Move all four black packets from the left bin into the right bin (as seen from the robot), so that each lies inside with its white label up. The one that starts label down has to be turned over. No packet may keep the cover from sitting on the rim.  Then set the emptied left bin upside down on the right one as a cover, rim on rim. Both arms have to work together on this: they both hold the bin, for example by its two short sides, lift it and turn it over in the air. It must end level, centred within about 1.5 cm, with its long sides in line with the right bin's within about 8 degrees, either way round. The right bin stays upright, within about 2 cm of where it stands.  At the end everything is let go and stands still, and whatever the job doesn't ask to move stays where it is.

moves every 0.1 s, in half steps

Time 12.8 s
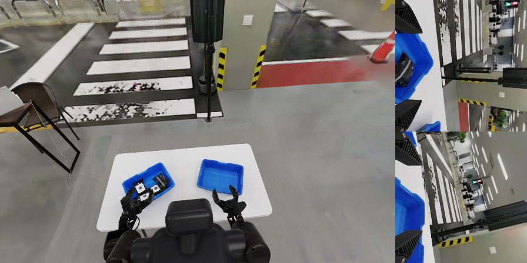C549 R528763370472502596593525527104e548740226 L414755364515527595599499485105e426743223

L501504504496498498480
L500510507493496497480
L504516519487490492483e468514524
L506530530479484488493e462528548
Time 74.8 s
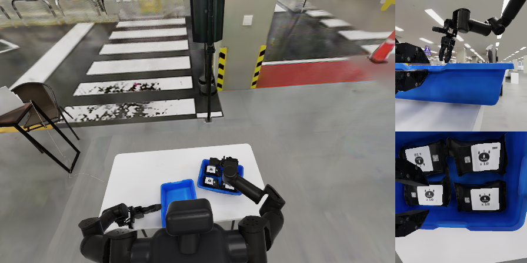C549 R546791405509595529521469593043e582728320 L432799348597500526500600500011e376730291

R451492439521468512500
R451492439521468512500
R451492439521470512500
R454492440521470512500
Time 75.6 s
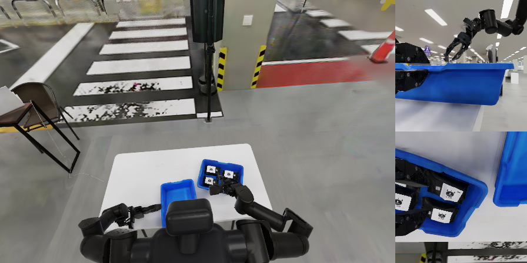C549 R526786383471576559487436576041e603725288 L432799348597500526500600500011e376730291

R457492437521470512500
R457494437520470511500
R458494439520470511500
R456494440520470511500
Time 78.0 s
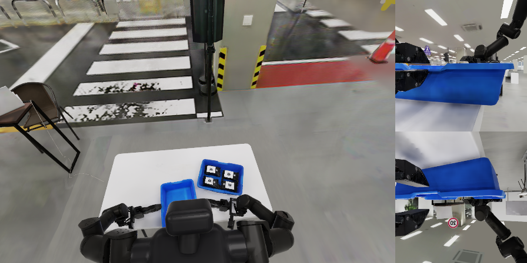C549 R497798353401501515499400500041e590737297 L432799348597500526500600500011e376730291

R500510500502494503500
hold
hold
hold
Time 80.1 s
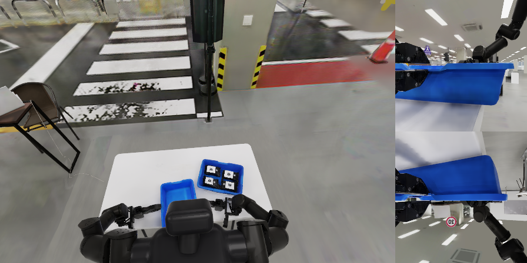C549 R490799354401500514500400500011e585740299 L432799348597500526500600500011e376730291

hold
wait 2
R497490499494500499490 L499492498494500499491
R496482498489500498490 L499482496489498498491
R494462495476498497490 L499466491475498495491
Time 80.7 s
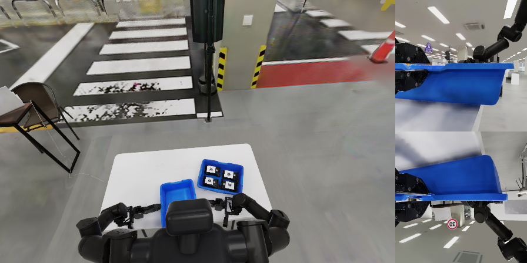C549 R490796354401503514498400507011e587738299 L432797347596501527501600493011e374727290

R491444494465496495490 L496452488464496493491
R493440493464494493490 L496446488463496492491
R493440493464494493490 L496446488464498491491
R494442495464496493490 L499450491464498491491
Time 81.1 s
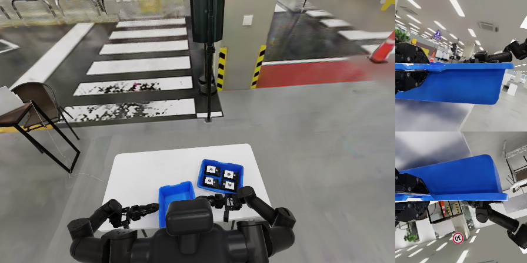C549 R489786353401512510492407535011e592734299 L431787344596504529506593465011e369721287

R495444496464496493490 L498450494463498492491
R495448496462496494490 L500454493462498490491
R495450493464496493490 L499456491462496490491
R497454492464498493490 L500460490462498490491
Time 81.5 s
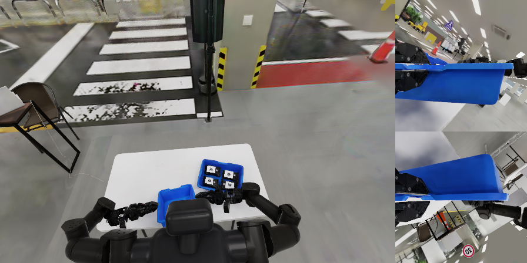C549 R489775353402520504487421560011e597728300 L431778343596506529513579440011e366717286

R497456492464498493490 L500464490463498492491
R498460494463498492490 L502466492463498492491
R498460494463496492490 L503468491462500490491
R501462494463498492490 L504470492462500490491
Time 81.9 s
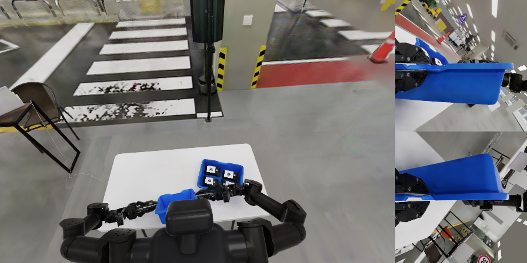C549 R489768353403526497482442580011e601722301 L432771341596508528518558421011e364713285

R501464494463498492490 L506470491462500490491
R503466493463498492490 L509472492462500490491
R504468495463498492490 L510474493462500490491
R505470497463500492490 L511476495462502490491
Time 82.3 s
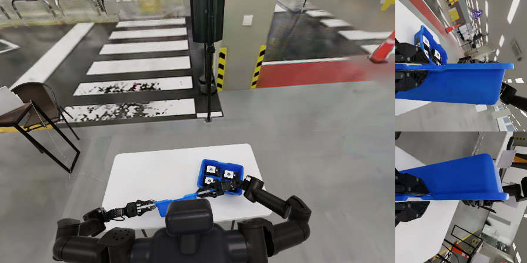C549 R491762353405530489479469593011e604716302 L434765341596509525521532408011e360706282

R506472498464500493490 L511476495462502490491
R508474497462500494490e504490502 L514478495463502492491
R509476499464500493490 L515478497463502492491
R510476500464502493490 L516480499463502492491
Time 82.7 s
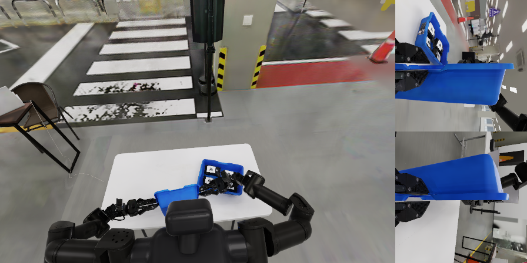C549 R493758353407532481479498598011e605713303 L436762340597510521521502402011e358700278

R511478502463502492490 L516480499462502490491
R514480503462502494490 L517482500464504491491
R514482503464502493490 L518482505464504491491
R515488504462502494490 L519486506463504492491
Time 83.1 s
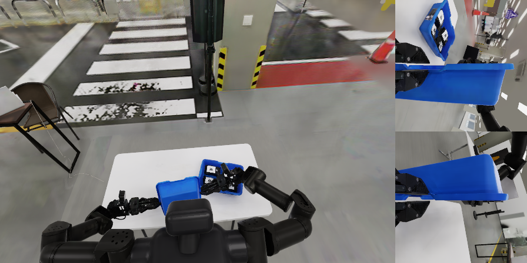C549 R497756353408530474482527595011e605711305 L440760341598509516518472406011e357697276

R516490506462504494490 L519488506464504493491
R518492505462504494490 L519490506464504493491
R518494505462504494490 L522492507465504492491
R521498505462504494490 L523494509464504493491
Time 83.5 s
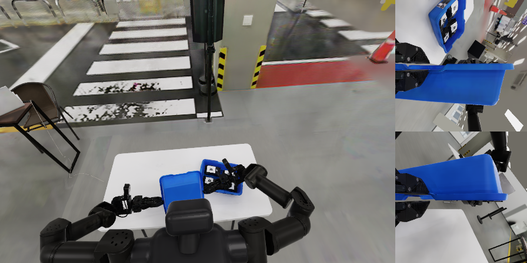C549 R500755353409527469486550585011e604710308 L443759341599508512515449415010e357696277

R521500505462504494490 L524496510464506493491
R523502506462504494490 L524498513464506493491
R523506506462506494490 L525500515464506493491
R523508506462506497490e488514508 L525502515465506495491
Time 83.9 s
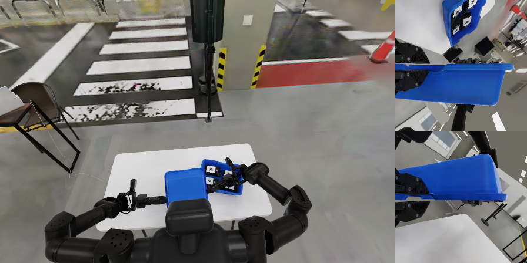C549 R507757354409521465492576565011e602711311 L449759344600506505508424436010e359698283

R526510506462506497490e487518509 L526504516463506496491
R528514505462508497490 L527508518463506496491
R529516507462508497490 L528510520463506496491
R529518507460508498490 L528512520463506496491
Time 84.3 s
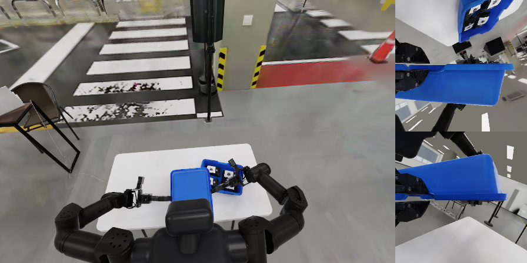C549 R513760355408513464497591541011e600713313 L455761346600504499503409460010e362702293

R529518507460508498490 L529514521463508496491
R529520507464508498490 L529516521466508497491
R525518505470506499490 L525514519472506498491
R519514504476506500490 L520510515477504499491
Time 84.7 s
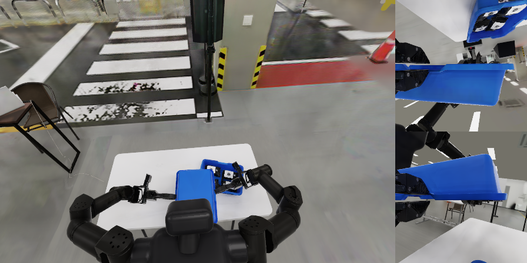C549 R519764355406506467500598518011e597715315 L461765350600502493500402483010e368706303

R515512504481504501490 L516508513483502500491
R512510504486504500490 L512506511486502500491
R508508502488502501490 L510506510487502499491
R508508502488502501490 L510506510489502498491e517518515
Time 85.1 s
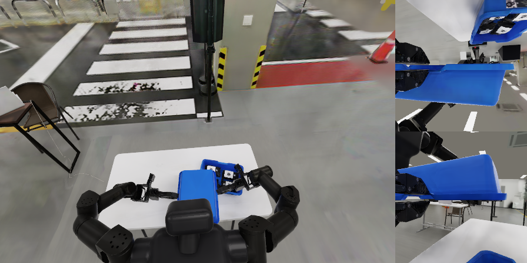C549 R522767356405502469500600507011e595717316 L463766351600501491500400493010e372708308

R508508502488502501490 L508506509489502498491e517518515
R508506502488502501490 L511506509490502500491
R506504501490502500490 L507504507492502498491
L503502505
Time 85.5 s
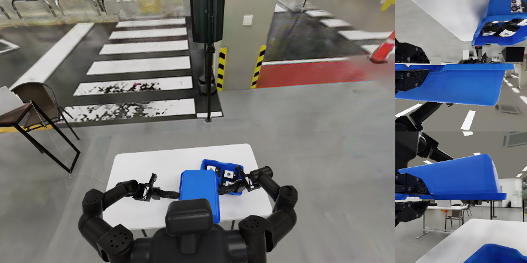C549 R524768356405501470501600500011e594717317 L465768352599500489500400500010e375710311

hold
hold
hold
L501498502500498500537
L501498502500498500537
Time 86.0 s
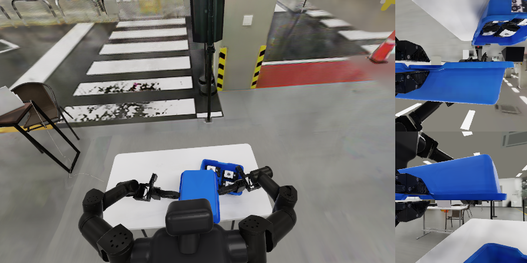C549 R523768356405501470501600500011e593718317 L466767352599500489500400500025e375711311

L498498501500500500530
L496502501501500502512
L497504502
hold
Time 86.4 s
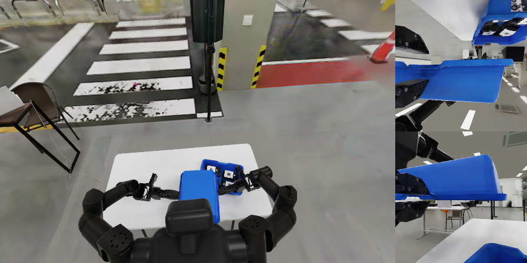C549 R523768356405501470501600500011e594718317 L465767353599500489500400500046e375710311

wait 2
R501500502501506502490 L480500502
R501504504501512502490 L457500505
R504512502500514500490 L439502506
R503510501500516500490 L431504506
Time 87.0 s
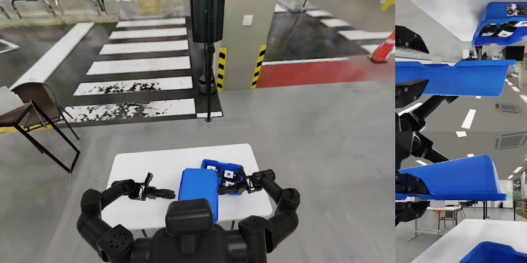C549 R523769357403500476500600500011e595718315 L458767353599499489499400499046e374709311

R503510501499516498490 L427504507
R502508499499512498490 L450504505
R501512502500520500490 L480504502
R502516506500532500490
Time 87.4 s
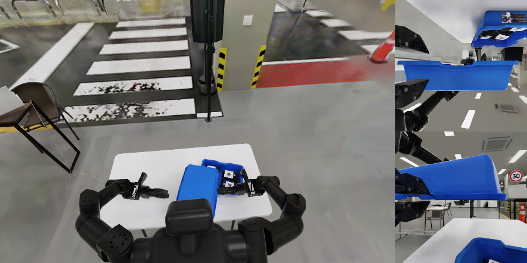C549 R523770358401500489500600501011e599718309 L448767355599500490500400499046e373708310

R507524503497538499490
R506524501498538501490
R504524499500538500490
R503524498499538498490
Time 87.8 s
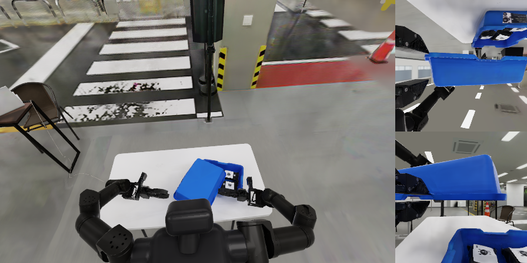C549 R525774362403500523500600501011e607716294 L448767354599500490500400499046e373708310

R502522496497538499490
R502522496498538501490
R501524497498536501490
R501524497497536499490
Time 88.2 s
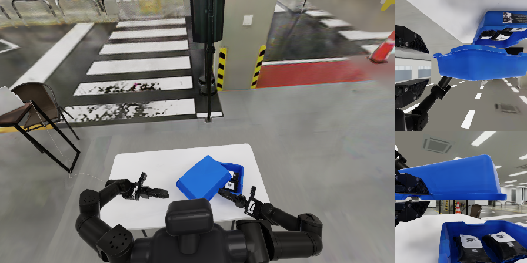C549 R526778364413500550500600501011e610714285 L448767354599500489500400500046e373708310

R502522499497538499490
R501520497498538501490e494520453
R498520497498538501490e488532450
R500520500498538501490
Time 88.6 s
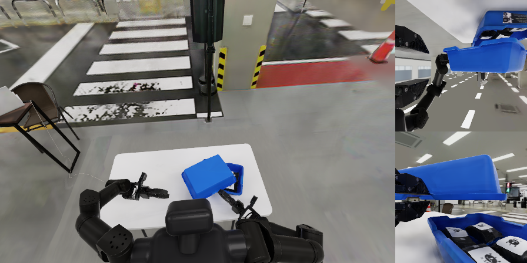C549 R527782365432500573501600500011e608718276 L448767354599500489500400500046e373708310

R501518502498538501490
R501518502499538503490
R501518502499538503490
R499518503500538500490
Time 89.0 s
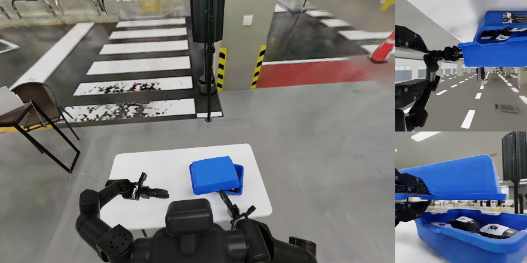C549 R529786367456500590500600500011e601728268 L448767354599500489500400500046e373708310

R496516501500534500490
R497514499500530500490
R498510501500524500490
R500510500500524500490
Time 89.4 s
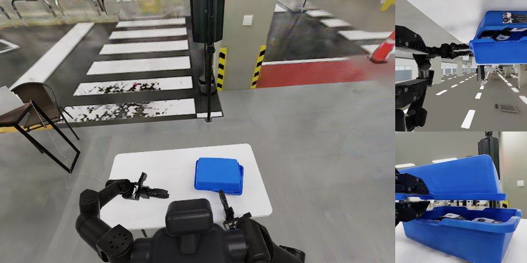C549 R529789368474500597499600499011e592737262 L448767354599500489500400500046e373708310

R501512502502526499490
R497514499502524499490
R496506501501512497490e463522482
R496498501e488506489
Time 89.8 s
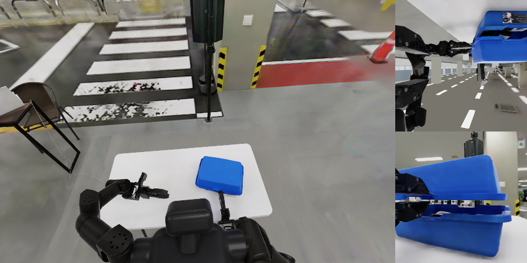C549 R529791368490500599500600499011e582744258 L448767354599500489500400500046e373708310

hold
hold
hold
R504518495
R508532494
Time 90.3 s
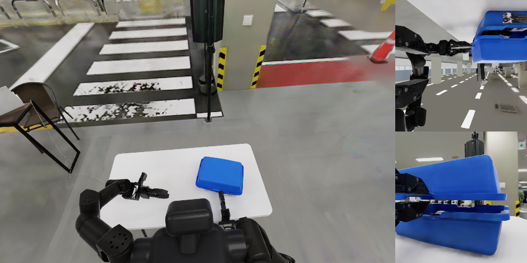C549 R530793368490500599501600500011e581744257 L448767354599500489500400500046e373708310

R508536494
R504518499501500502528
R501504502501500502528
R501502502500500500523
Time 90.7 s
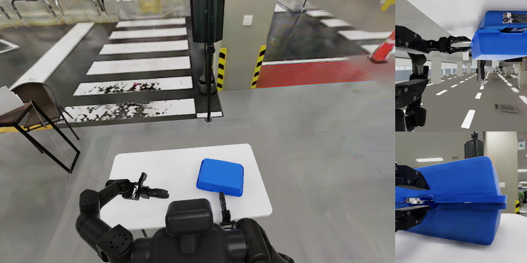C549 R531796367489499599500600501032e580745258 L448767354599500489500400500046e373708310

R500504500497500499509
hold
hold
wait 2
R500508500
